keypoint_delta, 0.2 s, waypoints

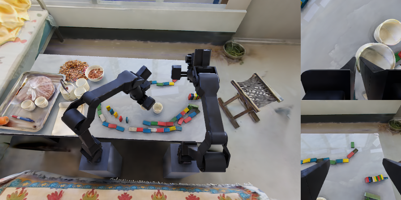R 196 572 495, 1 65 76, 100 0 -2, 86. L -36 747 426, 18 97 14, 76 -5 -65, 4. Camera 845, 2 87 50, 100 -2 0

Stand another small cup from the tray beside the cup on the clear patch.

R500500500496500500505499500 L500512500497500503503500497
